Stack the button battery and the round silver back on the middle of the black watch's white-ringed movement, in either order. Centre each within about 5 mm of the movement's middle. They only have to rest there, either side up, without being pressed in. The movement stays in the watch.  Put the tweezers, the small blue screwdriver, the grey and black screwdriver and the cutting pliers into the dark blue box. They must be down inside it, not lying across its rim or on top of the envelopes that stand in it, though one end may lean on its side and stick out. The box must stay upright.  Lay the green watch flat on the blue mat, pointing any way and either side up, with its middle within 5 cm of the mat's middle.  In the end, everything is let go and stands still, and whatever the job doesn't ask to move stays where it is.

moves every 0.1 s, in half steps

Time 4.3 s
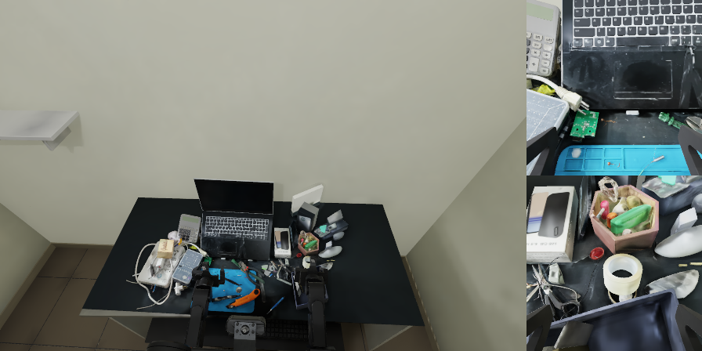C546 R550790375504563577600501495099e556784264 L435789380505538593600502494099e418784261

R487498491490478495460
R477492485479456489460 L500496502
R479482481475442481460 L477494491484512507500
R475468485475434479470 L457492480467524512500
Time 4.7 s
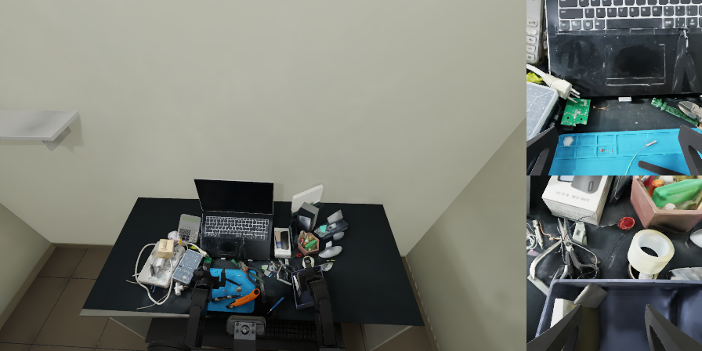C546 R544792369485578561596497529045e568780267 L436793377512549586599501486099e413783262

R467464488477430479487 L413468477463532524500
R471472486473430479500 L399458479459538526500
R471484484469432480500e595426595 L399458481457540528500
R473492485469434480500e596408607 L399464481455540526500
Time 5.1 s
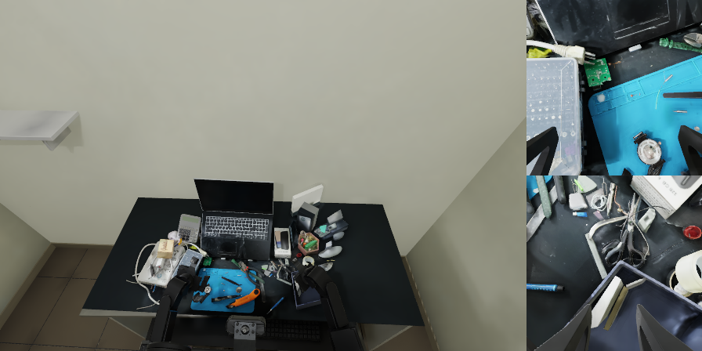C546 R535788363469590530568499573036e585769282 L420788369525577558590504456099e386771269

R477498479480428471500 L411476483459534522500
R471502478493428472500 L415488489463526524500
R456506470497426476500 L445496489471520516500e416408543
R456506470501424476500e519424591 L462498496479516511500e426412538
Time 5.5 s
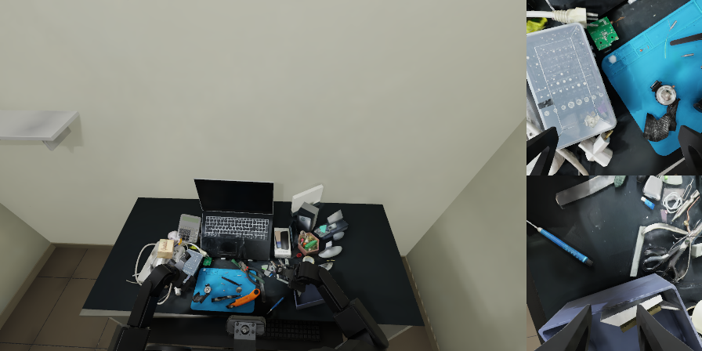C546 R527789355476597509519495598036e594754300 L407785366525591533579501439099e369756277

R460504472501424476500e505426594 L464502492483512513500
R462504472503424474500 L478498499490506507500
R456506472503424476500 L494500500494504500500e471454516
R446508471501424478500e453442599 Le469450514
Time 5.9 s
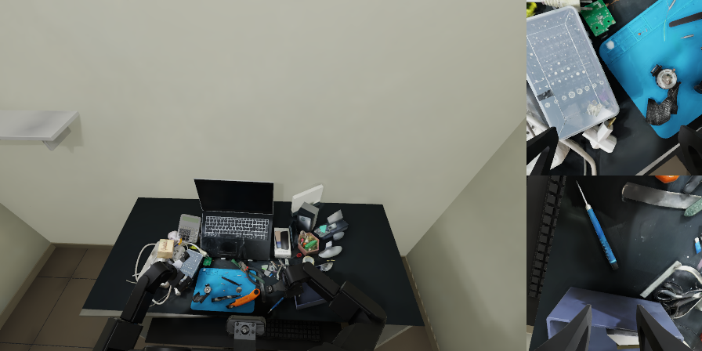C546 R520791348491600501464496593036e592744316 L405786365524594526576498435099e362747281

R447518477501428480500e443454591 L484498501498500508500
R459530484503436482500 L496498502
R474558493501468488500 L504500502e484472509
R482574497500492496500e468530502 L504498502e481464511
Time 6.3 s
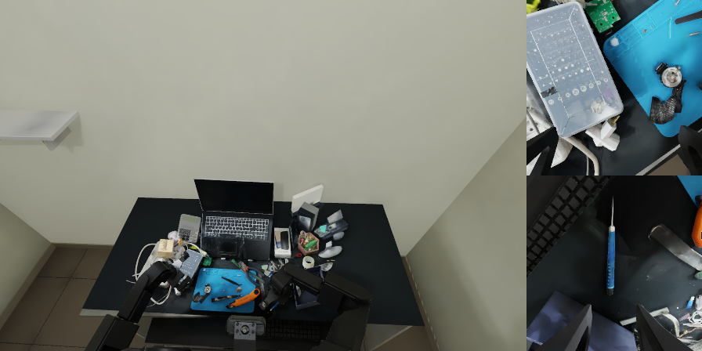C546 R513799345500600502433499574036e583741327 L404786365522594525577499436099e359742282

R494568494e488520495 L492496498
R502546498 L498492504
R498526504 L506496504
R494520498e495492510 L506498502e486472509
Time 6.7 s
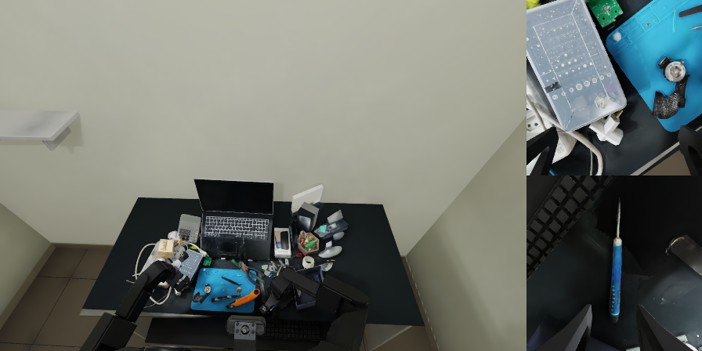C546 R513808343501600500433501575036e581744325 L403785365522594526577500436099e357739283

R490508503e495486514 L504498502e486474507
R500498508 L494500494
R499492514
R497492514
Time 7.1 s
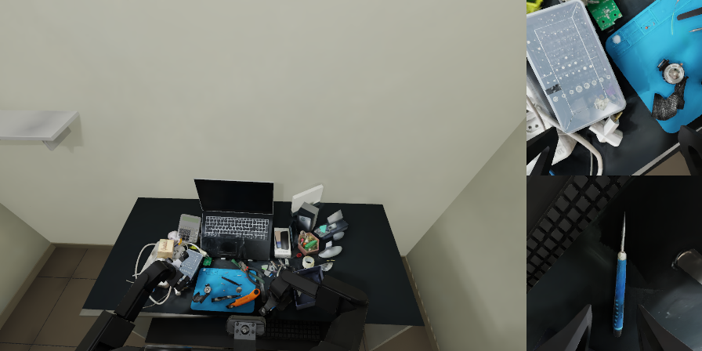C546 R513810342501600498433502574036e581743326 L403785365521594526577500436099e356736283

R499492514
R499492514
R499494512
R498496506
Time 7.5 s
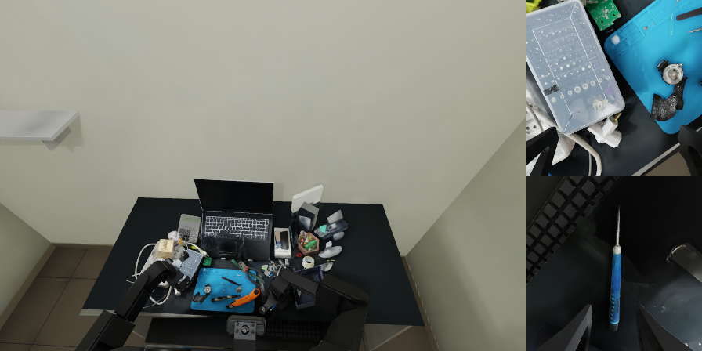C546 R513809343501600499433501574036e581742327 L403785365522594526577500436099e356736283

R498498504
hold
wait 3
R496506498500502502500
R496510498498506500500
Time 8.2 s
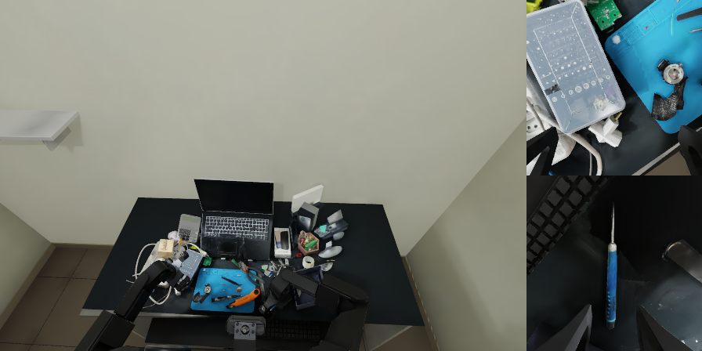C546 R513809345501600501434500575036e581742327 L403785365522594526577500436099e356736284

R496514494498506500500e496498504
R493516488
R497518486
R496514492
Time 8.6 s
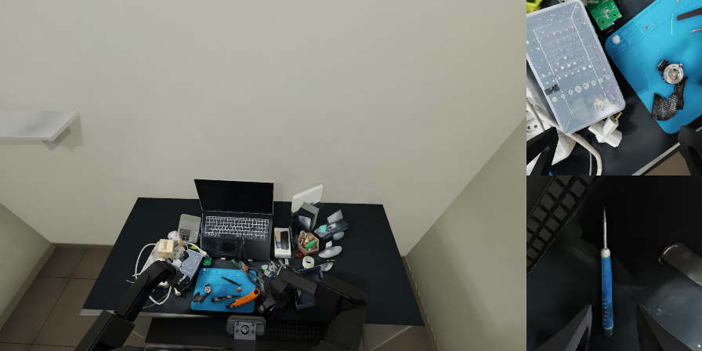C546 R512810345500600501436500577036e580742327 L403785365522594526577500436099e356736284

R493518488
R495520488
R497520484
R495524480
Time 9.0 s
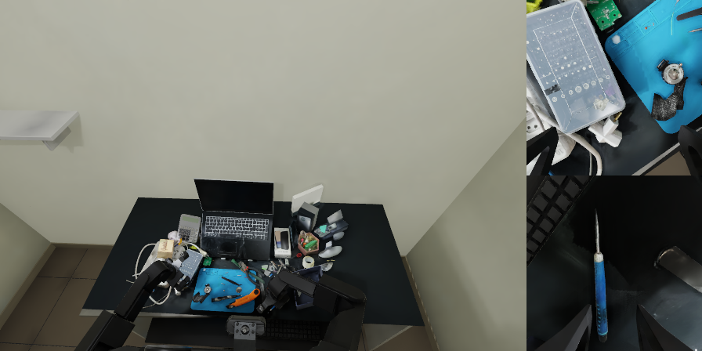C546 R511812345501600502435499576036e579743327 L403785365522594526577500436099e356736284

R495524482
R495522482e494508498
R497522482
R501524484
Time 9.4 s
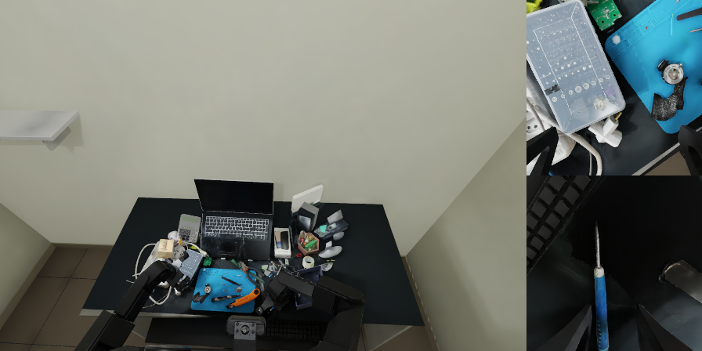C546 R510814344500600501436499576036e578744327 L403785365522594526577500436099e356736284

R499520488
R499522484
R499526482
R500500500500500500500
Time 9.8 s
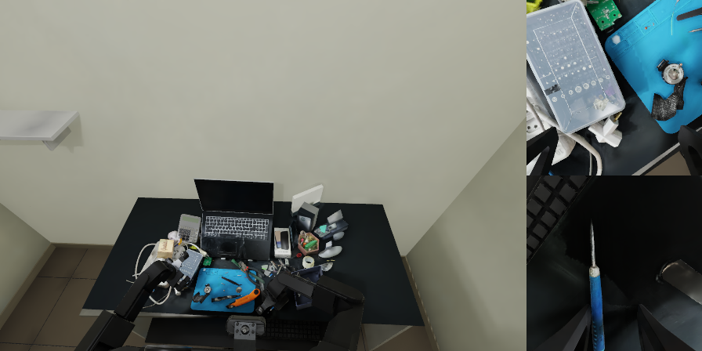C546 R510815345500600502435498576038e578744327 L403785365522594526577500436099e356736284

hold
R500500496
R499504490
R499504490
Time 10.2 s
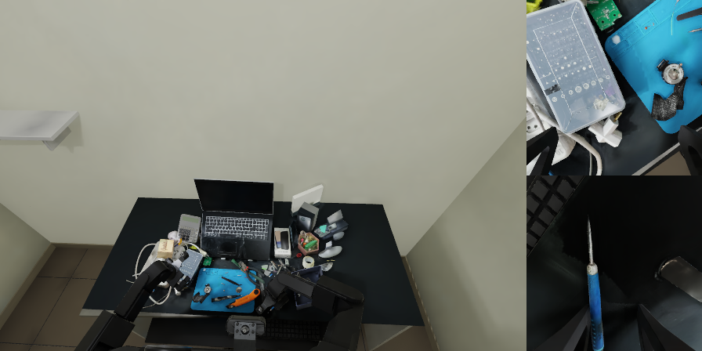C546 R510815345500600503435498576037e578744327 L403785365522594526577500436099e356736284

R499504490496500502464
R497504490496500502464
R502504494498500500478
R502502496500500500493
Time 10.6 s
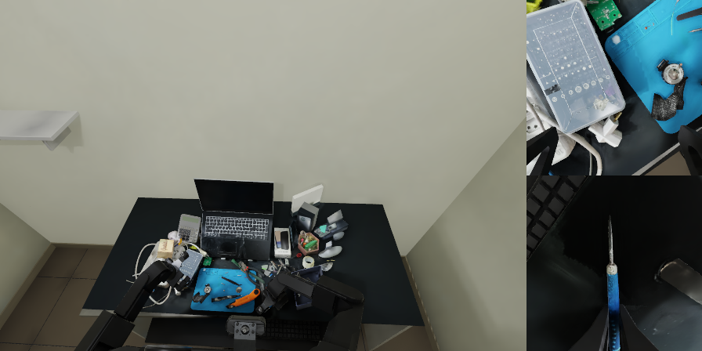C546 R510815345500600502435498576008e578744327 L403785365522594526577500436099e356736284

R502500496500500500493
R502500496498498500493
R500500496
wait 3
R500470500
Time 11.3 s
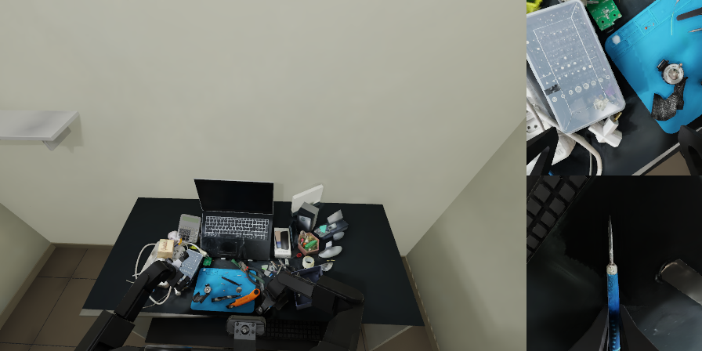C546 R509814344500600500435499576008e578743328 L403785365522594526577500436099e356736284

R500442500
R507402510506498500493
R519374517508498500493
R566398527508500500493
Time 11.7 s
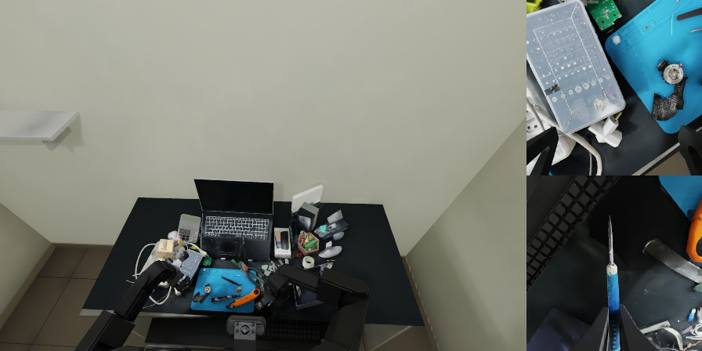C546 R511796345499600500435499576008e583734330 L403785365522594526577500436099e356736284

R604436530504506500493e583404487
R636468531500512496493e596420461
R646474536504510492493
R624478533502512498493
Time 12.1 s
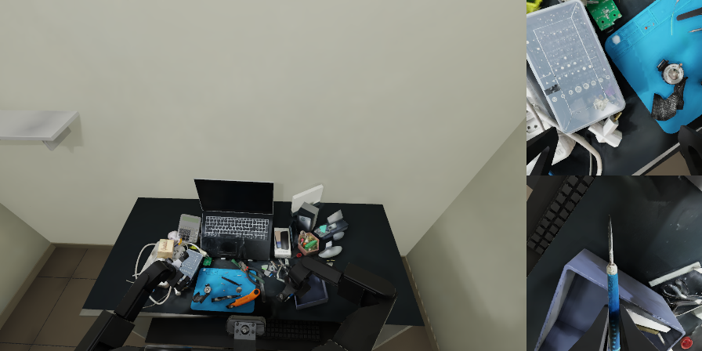C546 R534790348499600498439501579008e598721324 L403785365522594526577500436099e356736284

R622482535502514498493
R604492532502512498493
R581500526502512498493
R543520510500508498493e513490487
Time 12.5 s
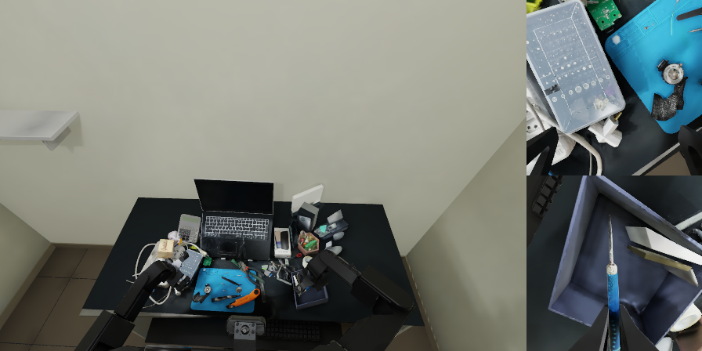C546 R551788354499600499444500583008e606718316 L403785365522594526577500436099e356736284

R520528503e504488500
R516520499
R512510507
R508506506
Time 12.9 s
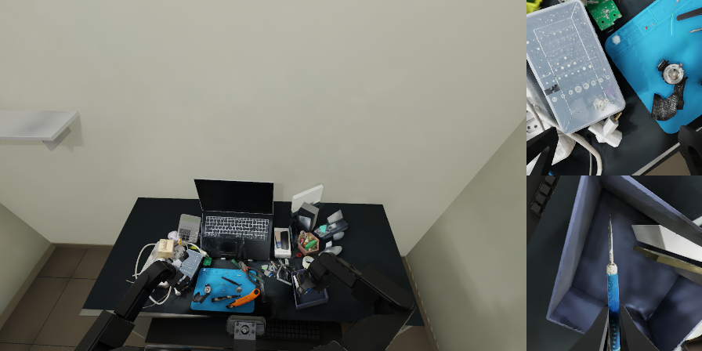C546 R552792353500600498444501583008e606717316 L403785365522594526577500436099e356736284

R506502508e500488504
R506502504e500488504
R512500505
R511496509
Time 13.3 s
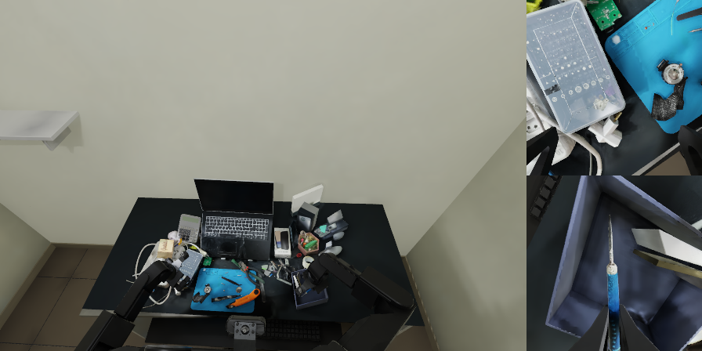C546 R552792353499600498444501583008e606717317 L403785365522594526577500436099e356736284

R511496509
R508498506
R506498504
R504500502
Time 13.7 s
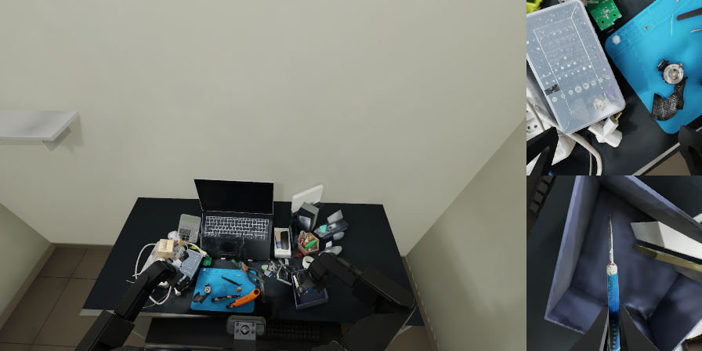C546 R553792354500600499444501583008e607716317 L403785365522594526577500436099e356736284

hold
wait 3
R497510490500502500493
R493522480500506500493
R491540474
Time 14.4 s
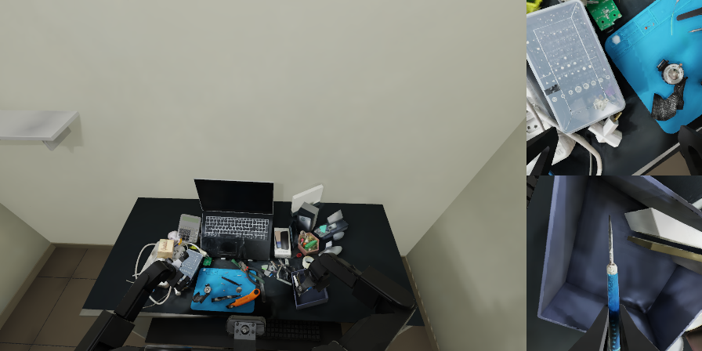C546 R554793355501600502448499585008e607717316 L403785365522594526577500436099e356736284

R488556467494500502493e494522500
R489566475e488528505
R491564482494496500493
R487556485494498502493
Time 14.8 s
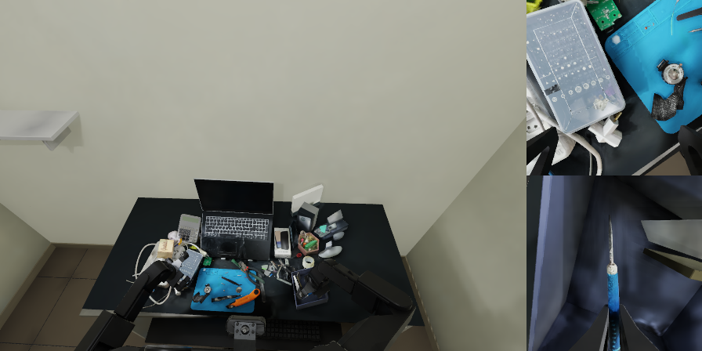C546 R555804353502600501448500585008e606720316 L403785365522594526577500436099e356736284

R481548487
R483532489
R485526489
R487518489
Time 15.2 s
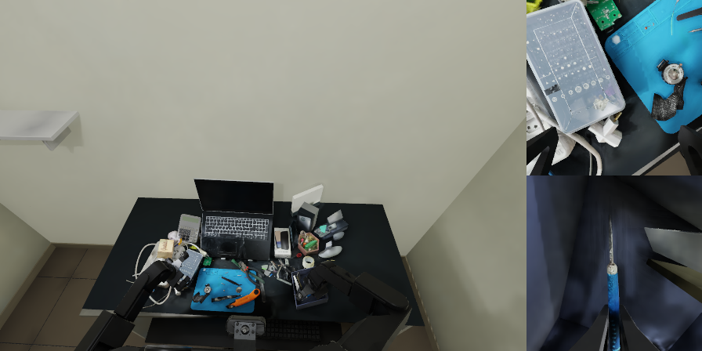C546 R554808353501600501448500586008e605723316 L403785365522594526577500436099e356736284

R485514487
R485512487
R485512487
R485512487
R485512487
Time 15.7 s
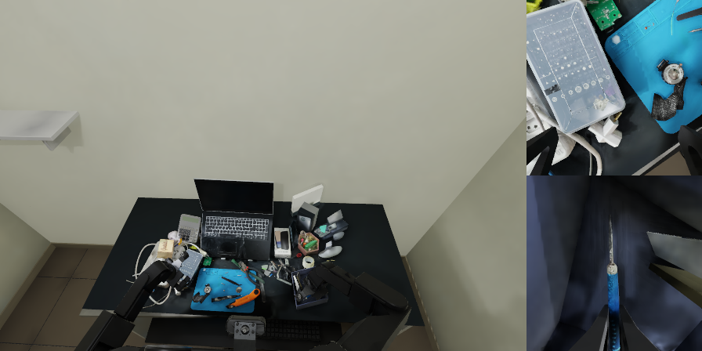C546 R554809352501600500448501585008e604723316 L403785365522594526577500436099e356736284

R487508491
R494504496
hold
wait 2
R498500500500500500514
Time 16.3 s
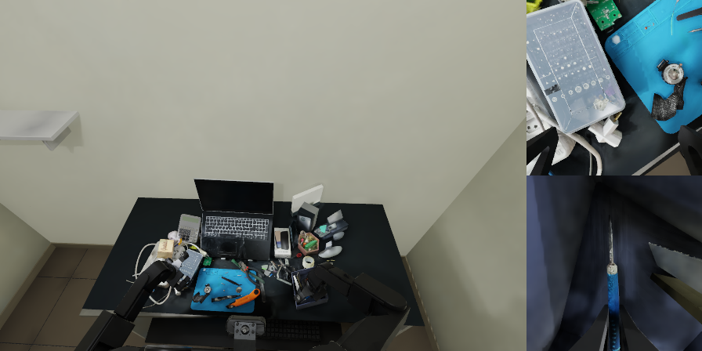C546 R552810351501600499447501585009e604724317 L403785365522594526577500436099e356736284

R500500500500500500511
R500500500500500502510
hold
hold
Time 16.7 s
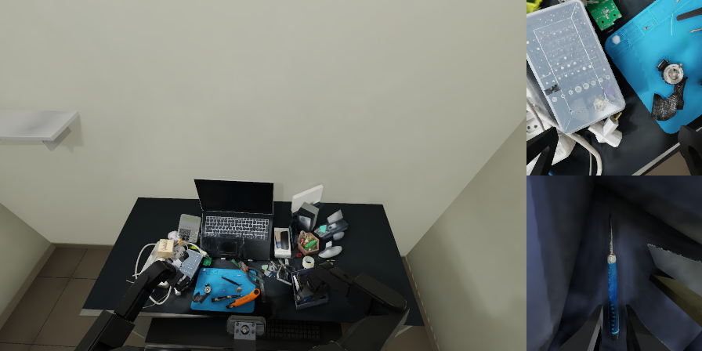C546 R552810351500600499447501585018e604724317 L403785365522594526577500436099e356736284

hold
R500468500
R500436500
R488394505
R487360519506500500500
